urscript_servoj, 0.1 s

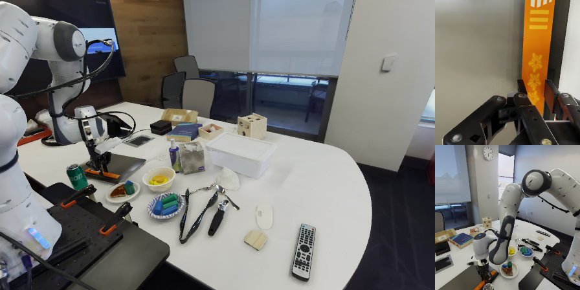R joints 27 52 12 -113 -29 161 -39, 407 375 38, -3 -1 -100, -98 -17 3, 27. Camera -60 -619 642, 75 47 -46, 51 -86 -4
servoj([0.4638, 0.9156, 0.2112, -1.9792, -0.5068, 2.8181, -0.6803])
rq_move(177)

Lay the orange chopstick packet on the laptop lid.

servoj([0.4943, 0.9473, 0.1832, -1.9443, -0.5206, 2.8444, -0.6594])
rq_move(254)
